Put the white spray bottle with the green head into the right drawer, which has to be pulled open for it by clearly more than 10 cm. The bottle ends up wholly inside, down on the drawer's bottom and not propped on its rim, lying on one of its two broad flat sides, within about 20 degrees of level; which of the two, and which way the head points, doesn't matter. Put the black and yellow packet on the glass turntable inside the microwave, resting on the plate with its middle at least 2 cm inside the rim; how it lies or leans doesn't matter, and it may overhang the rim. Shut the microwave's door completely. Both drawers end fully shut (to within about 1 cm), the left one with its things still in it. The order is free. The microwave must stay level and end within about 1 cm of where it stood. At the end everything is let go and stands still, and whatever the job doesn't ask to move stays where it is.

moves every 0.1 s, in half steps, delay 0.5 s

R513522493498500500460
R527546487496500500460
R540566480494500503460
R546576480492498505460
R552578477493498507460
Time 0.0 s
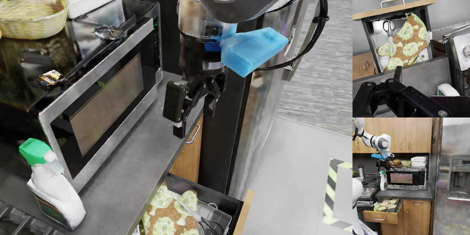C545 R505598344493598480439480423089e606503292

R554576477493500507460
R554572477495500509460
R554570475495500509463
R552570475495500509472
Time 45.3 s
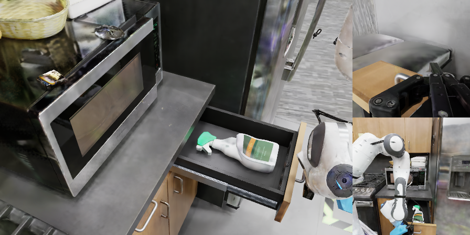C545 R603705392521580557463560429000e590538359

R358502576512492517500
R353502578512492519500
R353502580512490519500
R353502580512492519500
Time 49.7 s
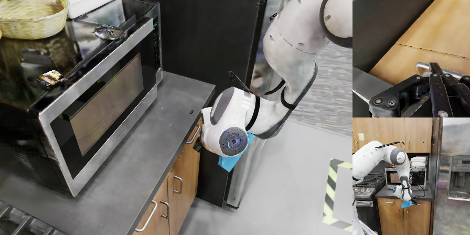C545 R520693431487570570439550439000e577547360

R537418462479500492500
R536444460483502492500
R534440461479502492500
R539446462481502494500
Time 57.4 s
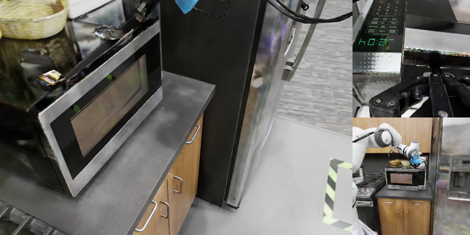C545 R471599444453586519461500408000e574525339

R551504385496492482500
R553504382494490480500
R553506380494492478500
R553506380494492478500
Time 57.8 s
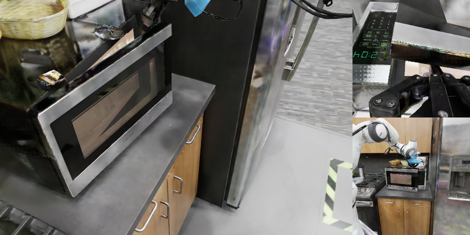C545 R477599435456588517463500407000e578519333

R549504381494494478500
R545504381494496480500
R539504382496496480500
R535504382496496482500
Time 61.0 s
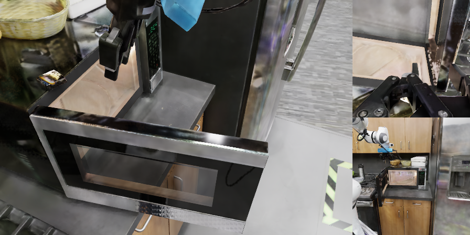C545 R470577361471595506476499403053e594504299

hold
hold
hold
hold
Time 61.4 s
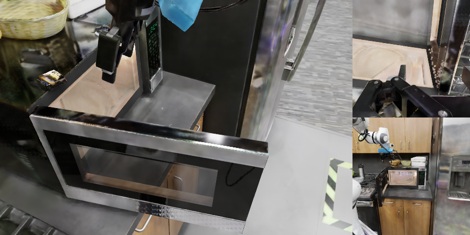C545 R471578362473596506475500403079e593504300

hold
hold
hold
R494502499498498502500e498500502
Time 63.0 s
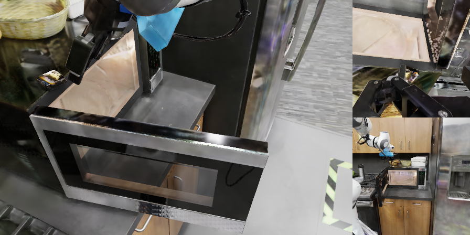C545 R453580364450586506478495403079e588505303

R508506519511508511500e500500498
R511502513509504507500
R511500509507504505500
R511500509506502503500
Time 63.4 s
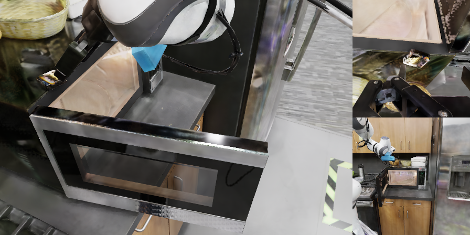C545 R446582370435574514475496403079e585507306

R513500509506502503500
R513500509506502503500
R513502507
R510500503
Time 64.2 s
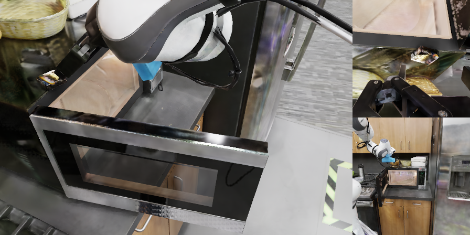C545 R445583373431570520472499404079e584507307

hold
hold
hold
hold
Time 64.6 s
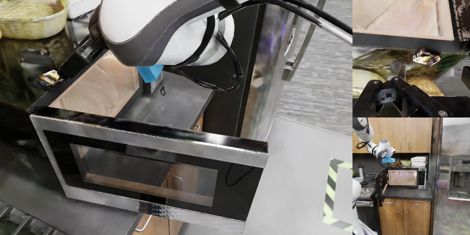C545 R446584374431569521471500404079e584507306

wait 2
R488506499498514500500
R482508502498522498500
R478510500500526500500
R472514499500530502500
R470518499498528502500
R466520499498530502500
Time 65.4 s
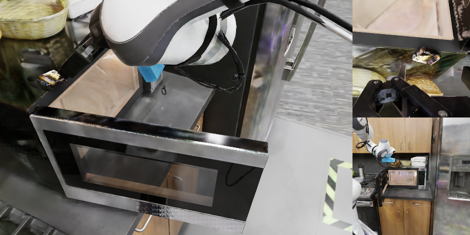C545 R446583373431569521471500404079e585507306

R466516503498528504500
R458514506500534504500
R451516509500542502500
R442532522500538500500
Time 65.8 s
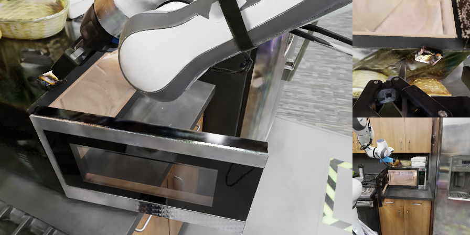C545 R445583373434570528461501408079e584507306

R433542532502532500500
R434548544502522500500
R438552550504514500500
R446544545506508497500
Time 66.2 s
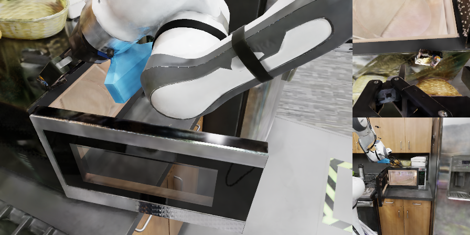C545 R443586372439569538447500415079e581508307

R453536539506506497500
R462520526506504499500
R471510517
R479504512506502499460
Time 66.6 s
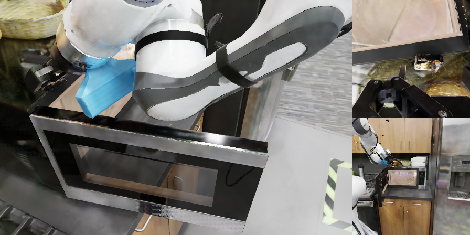C545 R436591373444570545436498424079e574511309

R483502510506502499460
R485502507504502500460
R485504507504502500460
R487506507504502500460
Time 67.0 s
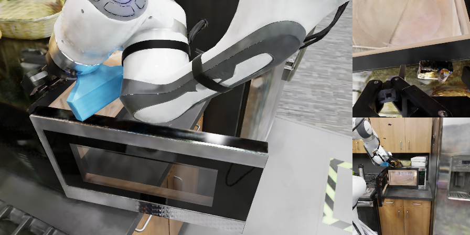C545 R433596378446570546434498425079e568515311

R490506505504502500460
R496486504502500498460
R502464502500500498460
R519442506500500498460
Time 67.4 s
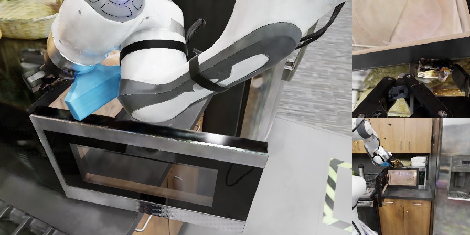C545 R432596378446570547434499425056e568515311

R533426505
R536438501
R534458497
R529480491
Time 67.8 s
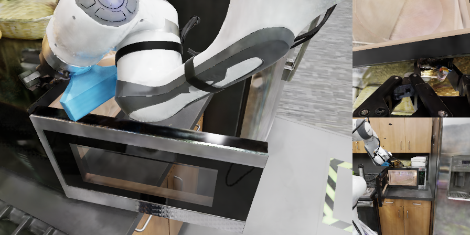C545 R430595379446569549433500426043e566516311

R527496487496496496490
R525502488496496496490
R525500488496498496490
R521496490
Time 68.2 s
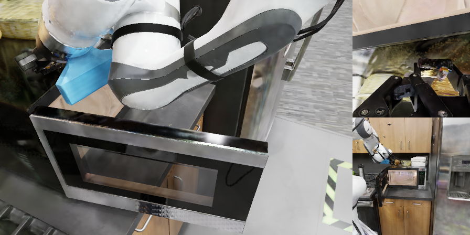C545 R430587381446567550432500426043e568515310

R517494492
R512494495
R506498497
hold
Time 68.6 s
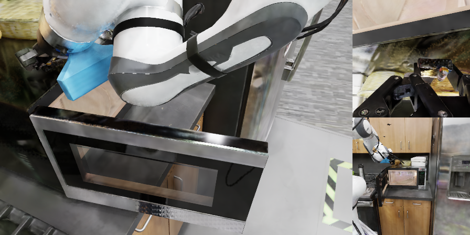C545 R431586381446568550433501426043e569514310

R496502502
R494502503
R494502503
R494502503
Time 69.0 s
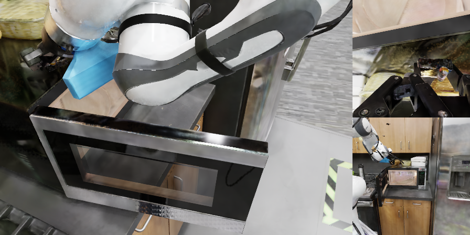C545 R434585380446569549433500426043e572512310

R494502503
R494502503
R494502503
R494502503
R515504515500486502490
R539506526500470504490
R553508533501462506490
R557504531505466508490
R558498523505468508490
R553494509507472507490
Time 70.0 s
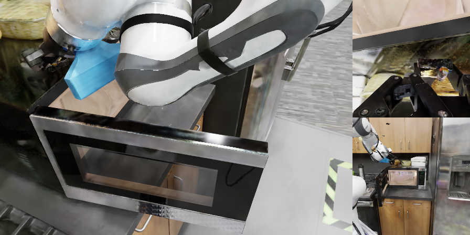C545 R434585380447570548433501425043e573512310

R553492505507472507490
R555490509509472507490
R560496518509472505490
R558494523511476505490
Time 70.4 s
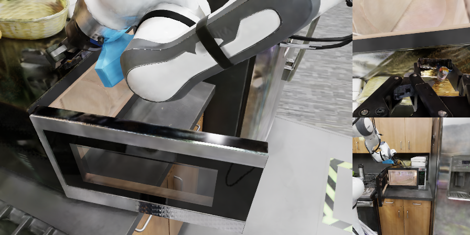C545 R439588386439570538445498416043e576512314

R563502530511472505490
R551504525508476503490
R557510531506468503490
R560526537506466503490
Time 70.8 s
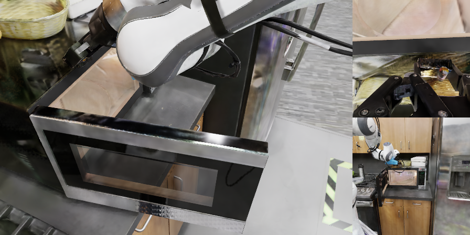C545 R445588387432568528459496409043e581511317

R562542542505462506490
R552564541503468506490e570542606
R537578535501474506490
R520588522501482506490
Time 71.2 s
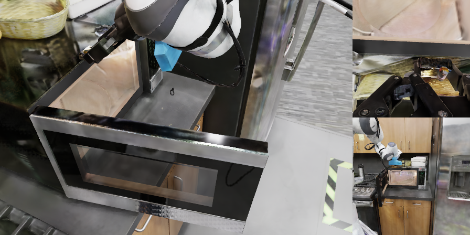C545 R452588390427565521470497405043e588509321

R507594515500486504490
R502598516502492502490
R496602520
R492606521506500499490
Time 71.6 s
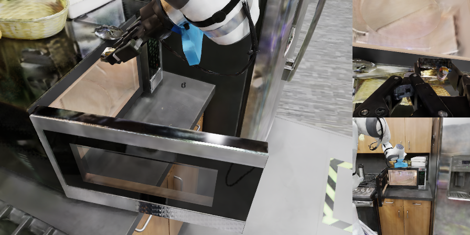C545 R462594396424564509488500401043e598512331

R490606521508502499490
R490606523508502499490
R490604527506504499490
R485604530506504499490
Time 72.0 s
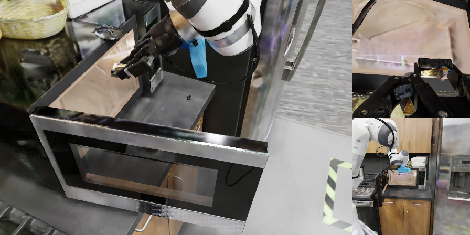C545 R464606398422563502496497400043e602520344

R479602534506502501490
R465598535506502501490
R455596536506502499490
R439586538508504499490
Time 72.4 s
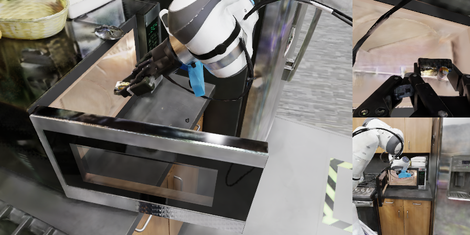C545 R464620399422563501496497400043e601528353

R427576539508504499490
R415558540508504499490
R408548543508504499490
R406538543508504497490
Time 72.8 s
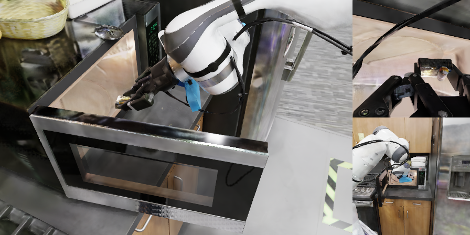C545 R462634401422562501496497400043e598538361

R403532541506502497490
R405532539
R407532539
R429540533
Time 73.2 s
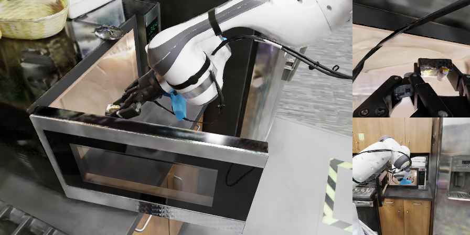C545 R452643404421562501496496400043e589547364

R450548529
R472552523
R486552519
R493540515
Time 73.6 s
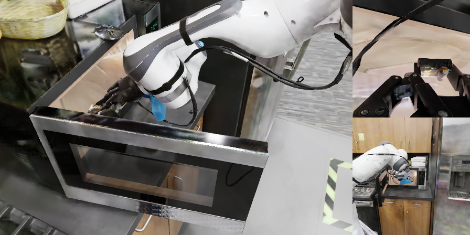C545 R438646408421562502496498400043e576554363

R495528511
R495518509506500495490
R497512506506500495490
R496510504506500495524
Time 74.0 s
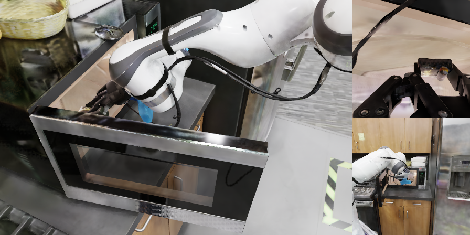C545 R431650410421561502496498400043e569560362

R498512504506500495524
R500510504504500496524
R500508502502500498517
R518490502500502498508
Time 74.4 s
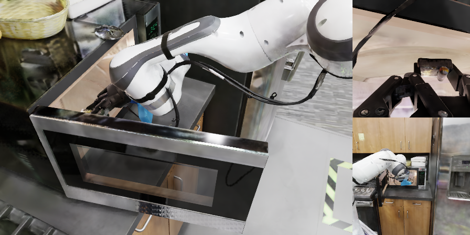C545 R431654411421561503495497400043e568563362

R536474501
R554460499
R570448491
R586440478
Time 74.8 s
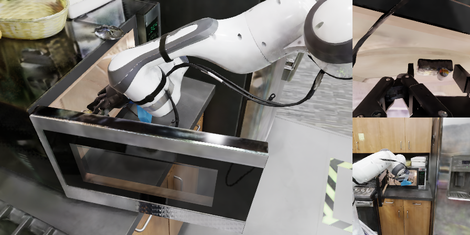C545 R430655412422562503496500400063e567563362

R595440467
R602442456
R606446450
R605444444504498496500
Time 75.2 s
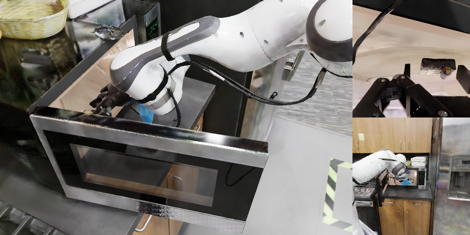C545 R431654413422562504495500400068e568563362

R603442442503498494500
R600422436503502488500
R600404430502506482500
R589380425501510472500
